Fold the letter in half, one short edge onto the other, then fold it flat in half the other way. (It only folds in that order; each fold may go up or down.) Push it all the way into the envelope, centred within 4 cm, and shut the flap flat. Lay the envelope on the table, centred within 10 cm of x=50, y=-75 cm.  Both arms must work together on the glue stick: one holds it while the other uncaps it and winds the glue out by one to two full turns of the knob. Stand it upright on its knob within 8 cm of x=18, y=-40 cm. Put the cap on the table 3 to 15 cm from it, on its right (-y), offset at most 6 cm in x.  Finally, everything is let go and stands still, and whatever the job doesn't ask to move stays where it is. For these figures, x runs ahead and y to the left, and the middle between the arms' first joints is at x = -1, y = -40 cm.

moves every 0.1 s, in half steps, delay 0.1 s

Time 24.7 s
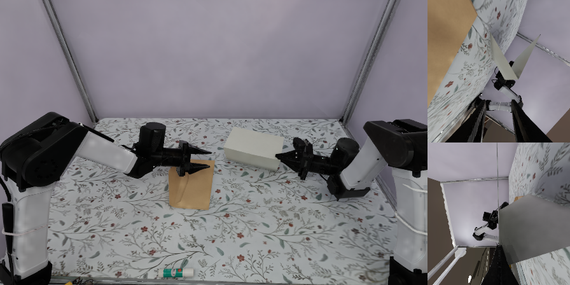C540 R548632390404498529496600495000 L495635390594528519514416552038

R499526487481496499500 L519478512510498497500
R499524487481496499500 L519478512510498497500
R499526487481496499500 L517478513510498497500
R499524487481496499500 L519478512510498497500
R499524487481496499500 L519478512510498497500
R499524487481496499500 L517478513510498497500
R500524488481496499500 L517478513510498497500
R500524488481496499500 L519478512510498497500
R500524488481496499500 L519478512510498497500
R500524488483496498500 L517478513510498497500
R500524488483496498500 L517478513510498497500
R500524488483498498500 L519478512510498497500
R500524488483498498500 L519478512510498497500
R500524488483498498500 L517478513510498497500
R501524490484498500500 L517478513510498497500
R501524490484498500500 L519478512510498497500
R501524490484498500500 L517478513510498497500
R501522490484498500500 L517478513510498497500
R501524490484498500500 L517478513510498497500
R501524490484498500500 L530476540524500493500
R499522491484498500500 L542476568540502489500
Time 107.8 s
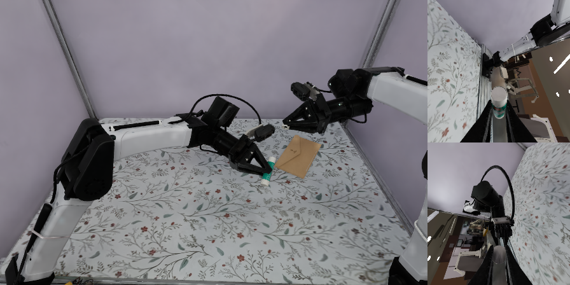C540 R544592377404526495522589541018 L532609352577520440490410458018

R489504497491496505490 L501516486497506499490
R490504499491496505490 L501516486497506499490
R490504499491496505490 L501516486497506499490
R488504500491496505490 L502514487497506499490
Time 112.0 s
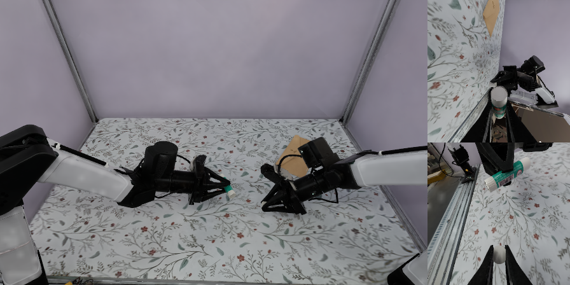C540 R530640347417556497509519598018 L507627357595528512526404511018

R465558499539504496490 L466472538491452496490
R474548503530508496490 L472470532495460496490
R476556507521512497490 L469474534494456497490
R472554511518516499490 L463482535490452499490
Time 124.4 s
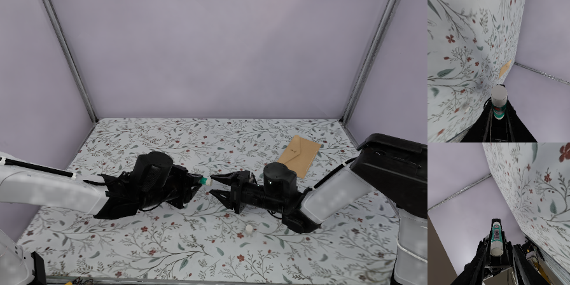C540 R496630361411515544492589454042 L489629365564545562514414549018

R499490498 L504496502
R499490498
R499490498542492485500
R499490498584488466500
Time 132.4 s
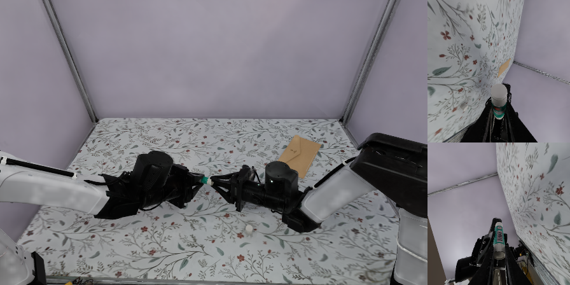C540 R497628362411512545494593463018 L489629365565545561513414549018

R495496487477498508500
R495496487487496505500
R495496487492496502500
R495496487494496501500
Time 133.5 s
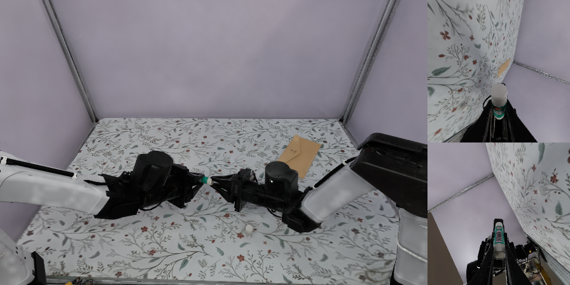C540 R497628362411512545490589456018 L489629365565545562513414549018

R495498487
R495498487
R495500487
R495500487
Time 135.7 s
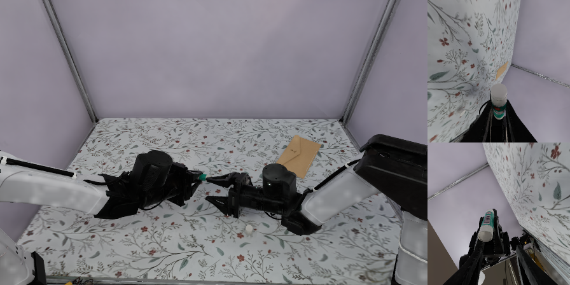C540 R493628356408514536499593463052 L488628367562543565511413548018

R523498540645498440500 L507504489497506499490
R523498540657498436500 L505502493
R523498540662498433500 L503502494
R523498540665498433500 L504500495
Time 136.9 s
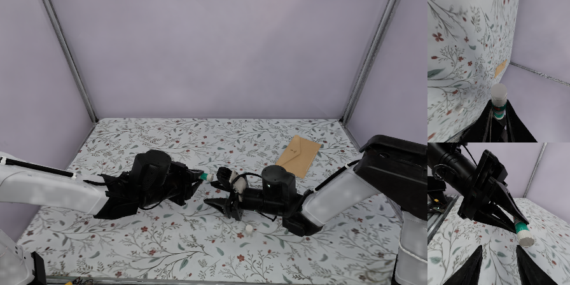C540 R494632354408518534527467590052 L489627367565541565509412546018

R517472546593506474460 L498518492495502507490
R517474546554510490474 L499518494495502507490
R518476547533514497500 L499516494497502506490
R518478547522516501500 L499514494496502505490
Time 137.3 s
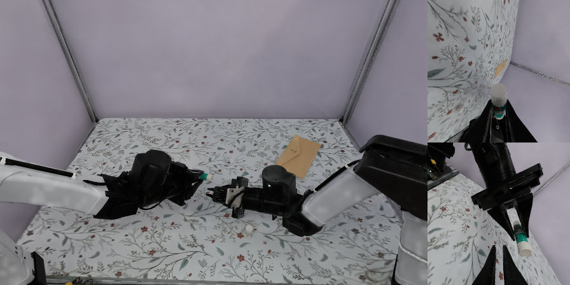C540 R494631354408517534516436575012 L489627367564542564510412547018

R517478546515516503500 L499512494496502505490
R517478546472522523500 L499512494496502505490
R517478546427528542500 L500512496496502505490
R517478546389534556500 L500512496
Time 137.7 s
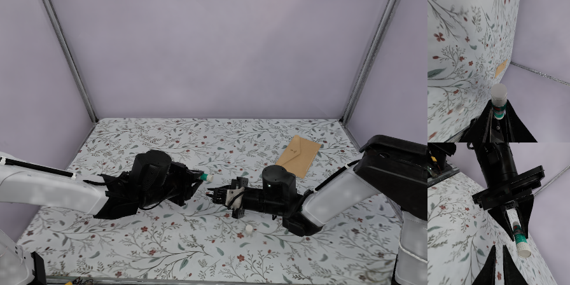C540 R494631354407516534519443580012 L489627366565542564511412547018

R517480546367536565500 L500512496
R520480546355538569500 L500512496
R520480546350538572500 L498512497
R520480546348538573500 L500512496
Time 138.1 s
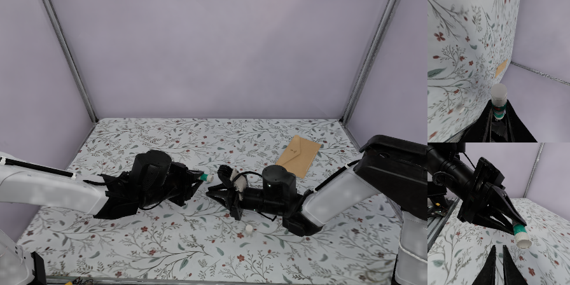C540 R494631354407516534536509593012 L489627366565542564511412547018

R517480546347538574500 L500512496
R517480546347538574500 L500512496
R519482545347538574500 L498512497
R520482546346538572500 L498512497
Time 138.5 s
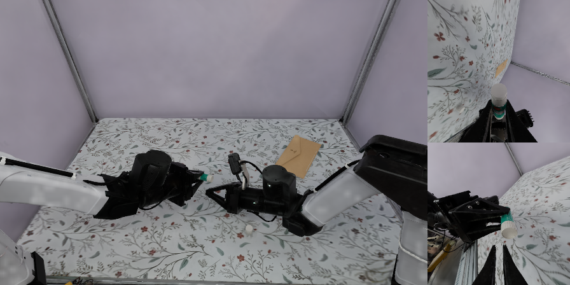C540 R494631355408516535534577554012 L489628366565542563511412547018

R520480546347538574500 L500510496
R520482546346538572500 L500510496
R519482545347538574500 L501508497
R519482545388532555500 L501508497
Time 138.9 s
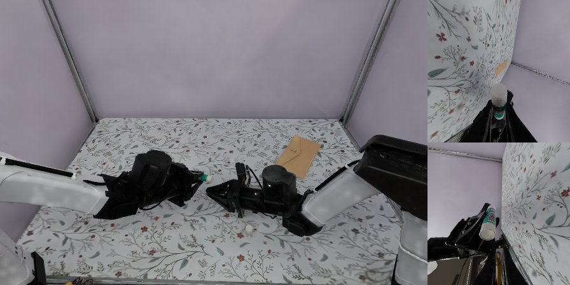C540 R494631355408516535511598483012 L489628366565543563511413547018

R517482546431528537500 L501508497
R519482545467522523500 L501508497
R517482546486520515500 L501508497
R520482546497520511533 L499508498
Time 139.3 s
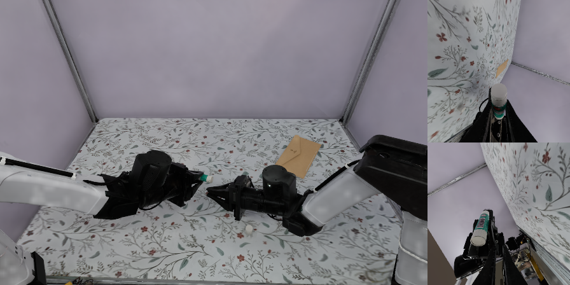C540 R494630355408516535498588453012 L489628366565543563511413548018

R519482545501518509533 L501508497
R519482545504518507521 L501508497
R519482545506518506500 L501508497
R519482545506518506500 L501508497
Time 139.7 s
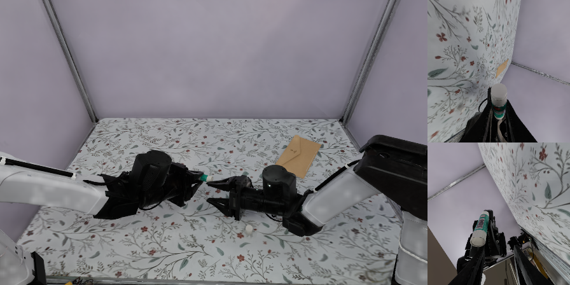C540 R494630355408516535497587451045 L489628366565543563511413548018

R519482545506518506500 L499508498
R540478537506518506500 L501508497
R562476527506518506500 L501506497
R587472519506518506500 L501506497
R602466522507518508500 L501506497
R578468531508516507500 L501506497
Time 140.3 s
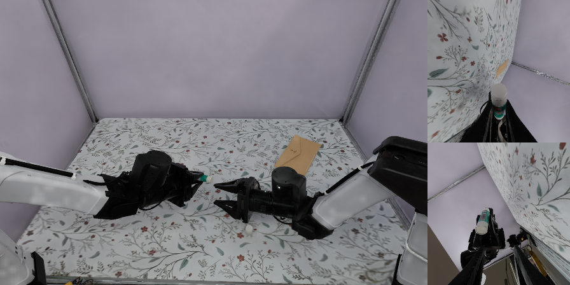C540 R502629352408517536497587451045 L489628366564543563512413548018

R578466536508516507500 L501506497
R582466538507514505500 L502504499
R586476538504514502500
R594474539504514500500 L500502500524516526490
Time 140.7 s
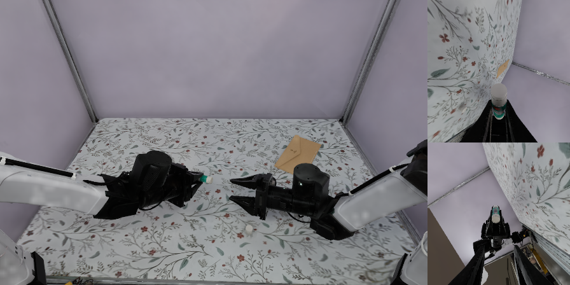C540 R513623353408512538492588452045 L489629366564544563512413548018

R593478534503512498500 L502500499550532547490
R587492531500510496500 L503500501560538556490
R563502529500510496500 L503498501576550572490
R535514524499508494500 L501498502590558584490
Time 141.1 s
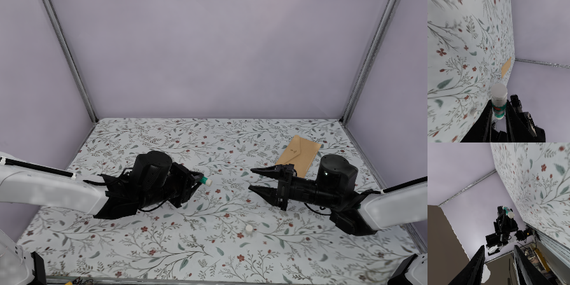C540 R524616355408509539489588454045 L489629366564544563537411525018

R522524522498510492500 L503498501602566598490
R522524527499512494500 L503498501611572605490
R521518529501514495500 L503500501613574608490
R522514531502516496500 L503498501616574609490
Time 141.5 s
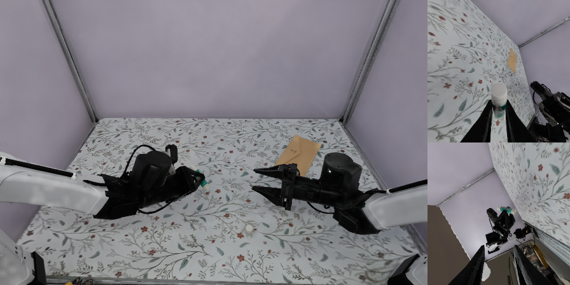C540 R524618354407511536491587452045 L489629366564544563573438470018

R521514532502516496500 L514504480593568578490
R521514532502516496500 L525512460571560547490
R522512534504516495500 L535516445551556521490
R522512534504516495500 L547514434540556505490
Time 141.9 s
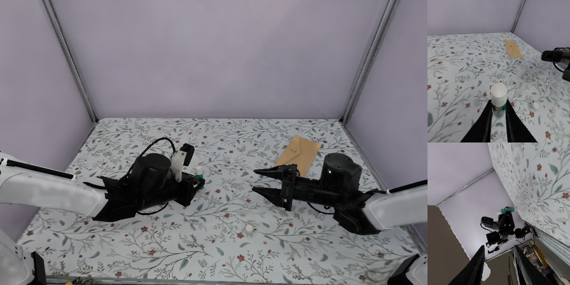C540 R524618354407511536492587452045 L489632362568544559571482432018

R522512534504516495500 L553506432535554496490
R522512534502516496500 L554500434532554488490
R522512534502516496500 L553498435529550486490
R520512530502514496500 L549498440526546485490
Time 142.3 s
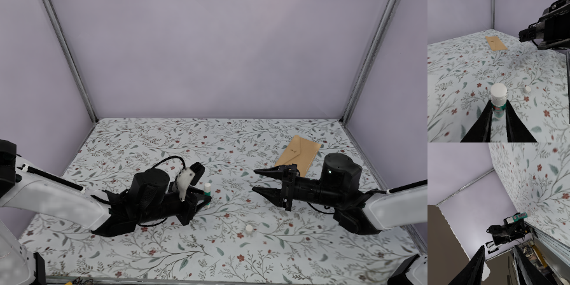C540 R524618354408511536492588453045 L495637353580539545552492415018

R517512529502514496500 L542494448524540486490
R516512528502514496500 L532498463518528487490
R516512528501514497500 L524502477514520488490
R516512528501514497500 L517506486509512488490
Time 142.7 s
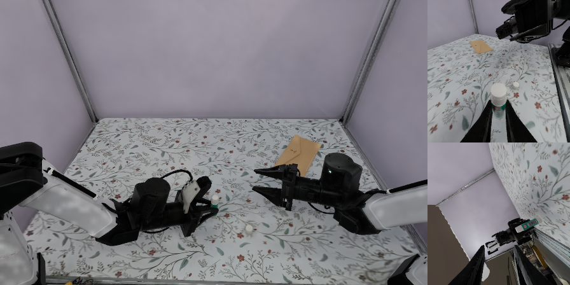C540 R524618354408511537492588453045 L499639347587534536539498408018

R515512526501512497500 L512508489506508490490
R515512526501512497500 L510504490506508490490
R515512526501512497500 L510502490504506491490
R516512528501514497500 L510504490504506491490
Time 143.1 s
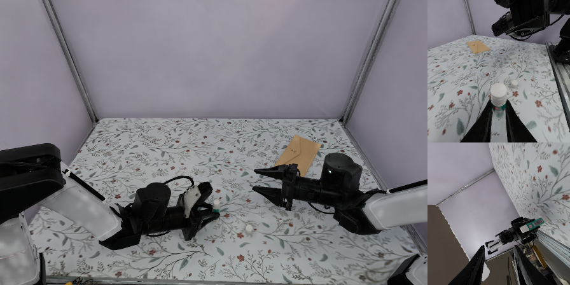C540 R524618354408511537492588453045 L500642346588533534536499407018

R516512528501514497500 L508506491503506494490
R514510524501512497500 L507502492503506494490
R512508521501510497500 L508496493503504494490
R512508521502510499500 L506492494503504494490
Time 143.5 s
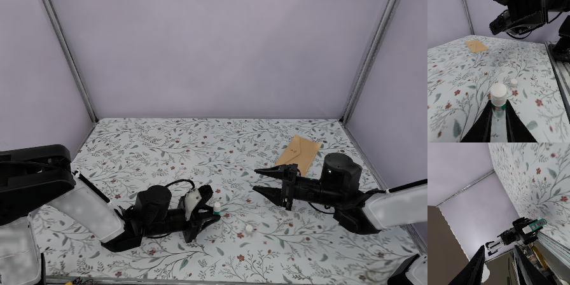C540 R524619355408512537492588453045 L500643346589532533535500406018

R512508521502510499500 L506494494501504495490
R512508521502510499500 L506496494501504495490
R512506521502510499500 L506496494501502495490
R512502521503510498500 L504496495501502495490
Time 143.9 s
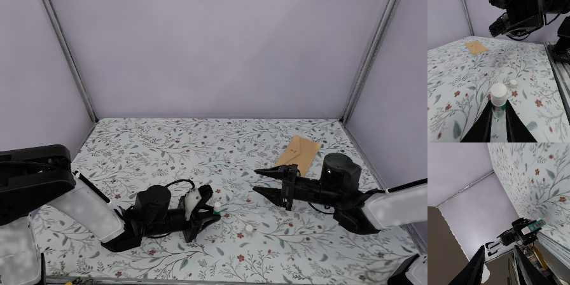C540 R525619355408512538492588452045 L500643346589532533535500406018

R510502517502510499500 L504496495
R508500514502508499500 L504496495
R507500512502508499500 L504498495
R507500512502506499500 L504498495
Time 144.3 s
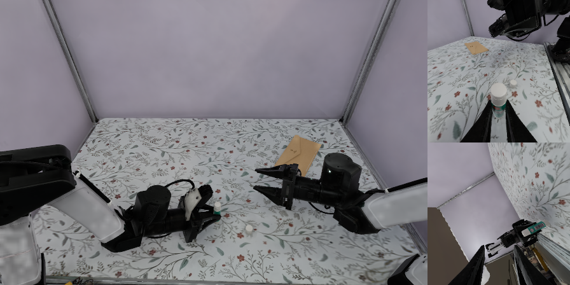C540 R525619356409512539491588453045 L500643346589531533535500406018

R507500512502506499500 L504498495
R506500510502506499500 L504498495
R506500510502506499500 L504498495
R506500510502506499500 L504498495
R506500510502506499500 L503498494
R506500510502506499500 L502496496
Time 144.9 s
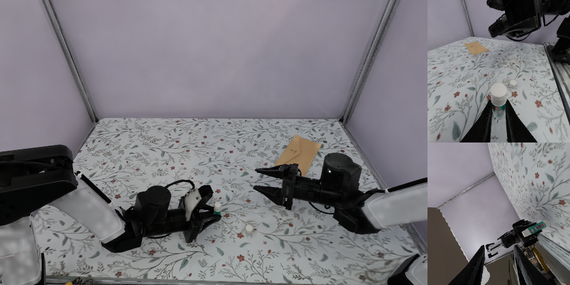C540 R525619356409512540491588453045 L500643346589531533535500406018

R506500510 L502496496
R505500509 L502496496
R503500505 L502496496
L502496496
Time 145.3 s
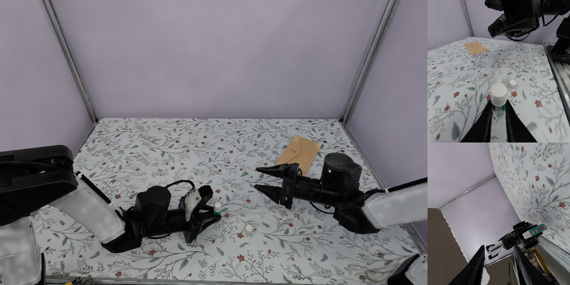C540 R526620357410512541491588453045 L500643346589531533535500406018

L502496496
L502496496
L502498499
hold
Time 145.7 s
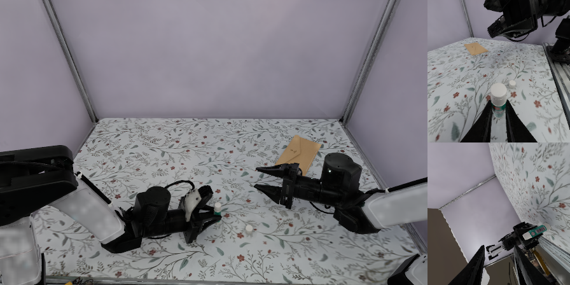C540 R526620357410512542491588454045 L501643345590530533534500406018

hold
hold
hold
hold
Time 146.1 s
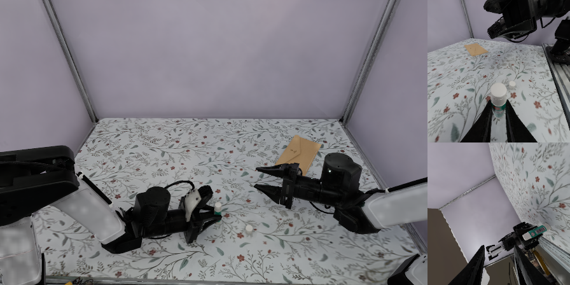C540 R526620357410512542491588454045 L501643345590529533534500406018

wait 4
L500516500501500497490
L500532500501500495490
L500540500
L500534500
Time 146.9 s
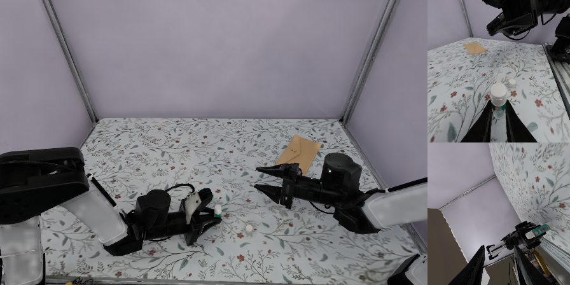C540 R526620357410512542491588454045 L500649345590531532534500406018

L505510501502500492490
L508500502504500491490
L506496503502500492490
L504496502
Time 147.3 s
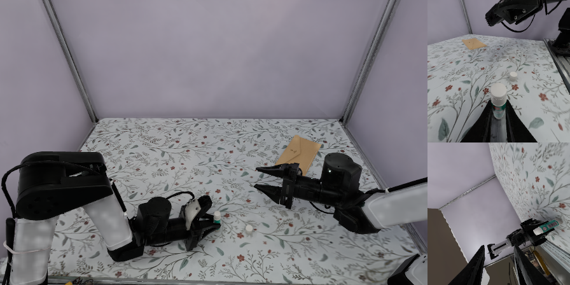C540 R526620357410512542491588454045 L500652345590528532534500406018

L504496502
L503496501
L503496501499500498533
L504496502499500498533
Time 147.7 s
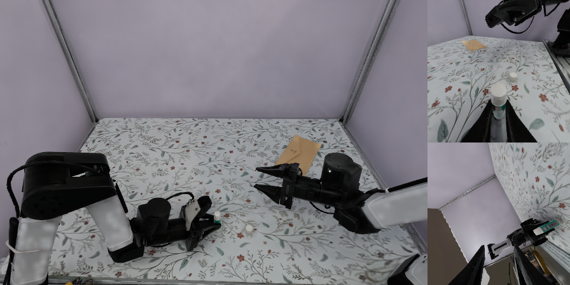C540 R526620357410512542491588454045 L500652345591528532533500406020

L503496501500500500529
L503498501
L503498501
L504498502
L504498502
L484494496
L462488490
L441478481
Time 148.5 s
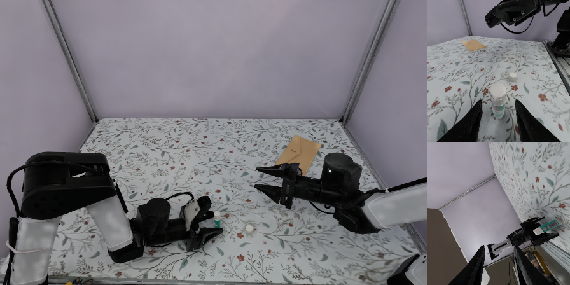C540 R526620357410512542491588454045 L498654343590530531533499406049

L438454480
L442412487506498487500
L442392492506498487500
L439388491504498491500
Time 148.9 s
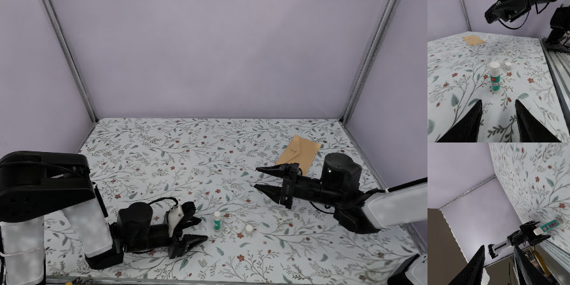C540 R526620357410512542491588454045 L488646339591528531533499405049

L435400487
L451452491497498506500
L468506493493498516500
L483550498488498523500
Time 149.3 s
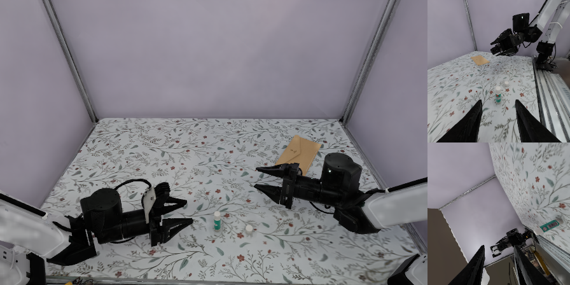C540 R526620357410512542491588454045 L482626337593516532533501406049

L487558501488498523500
L490536503493498516500
L493524504496498509500
L493520504498498508500
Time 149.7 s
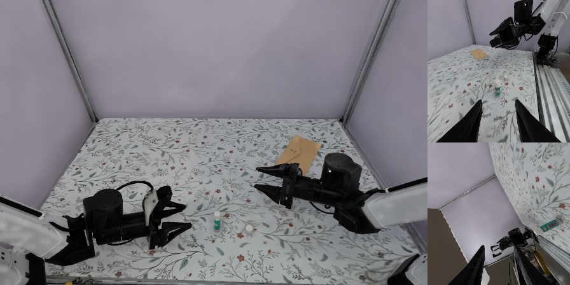C540 R526620357410512542491588454045 L481631337592524532533499406049

L493516504498498508500
L493512504499498505500
L493510504
L494510506
